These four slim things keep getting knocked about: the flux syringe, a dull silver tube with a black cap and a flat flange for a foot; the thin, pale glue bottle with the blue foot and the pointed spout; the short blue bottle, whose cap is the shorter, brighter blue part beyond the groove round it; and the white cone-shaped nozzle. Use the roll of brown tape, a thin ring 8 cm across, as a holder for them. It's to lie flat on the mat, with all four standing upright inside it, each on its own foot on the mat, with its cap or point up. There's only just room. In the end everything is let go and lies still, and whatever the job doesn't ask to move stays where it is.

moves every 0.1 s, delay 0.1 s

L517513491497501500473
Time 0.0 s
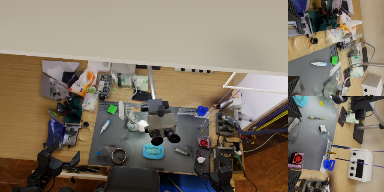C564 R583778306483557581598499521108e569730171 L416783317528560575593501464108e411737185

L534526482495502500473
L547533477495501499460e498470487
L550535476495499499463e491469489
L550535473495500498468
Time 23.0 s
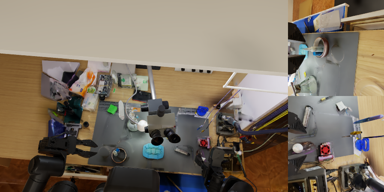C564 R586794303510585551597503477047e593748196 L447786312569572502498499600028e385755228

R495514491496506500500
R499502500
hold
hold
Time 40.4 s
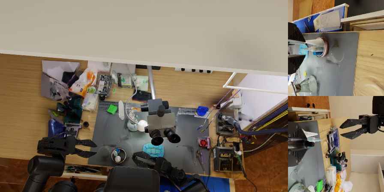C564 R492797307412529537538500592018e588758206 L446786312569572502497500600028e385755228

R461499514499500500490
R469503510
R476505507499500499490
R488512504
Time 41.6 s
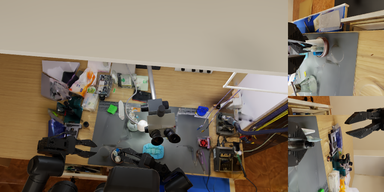C564 R476808313412530536538501592018e577767214 L446786312569572502497500600028e385755228

hold
hold
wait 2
R500500500500500500514
R500500500500500500509
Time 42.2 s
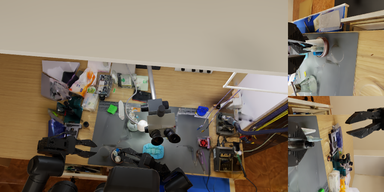C564 R476808313412530536538501592018e577767215 L446786312569572502497500600028e385755228

R500500500500500500507
hold
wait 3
R508499496
R516498491499500499500
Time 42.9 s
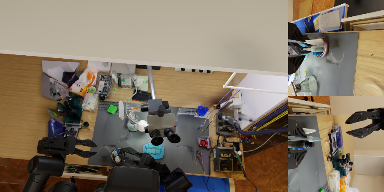C564 R477808313412530536539501592026e577767214 L446786312569572502497500600028e385755228

R528494487499500499534
R535489484499500499534
R538487485500500499525
R537484486500500500509
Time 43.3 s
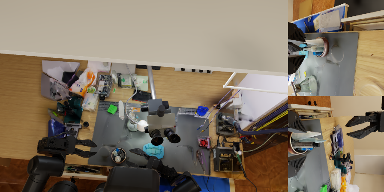C564 R488805308412531537539502592054e584761209 L446786312569572502497500600028e385755228

R527486491
R517489495501500500500
R508493498
R503498498
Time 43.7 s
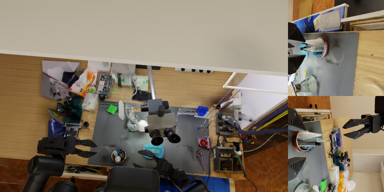C564 R497799305412530537539501592059e591755204 L446786312569572502497500600028e385755228

hold
hold
hold
hold
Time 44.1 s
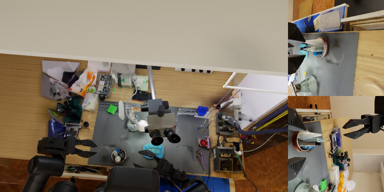C564 R497799304412530537539501592059e591755204 L446786312569572502497500600028e385755228

hold
hold
hold
hold
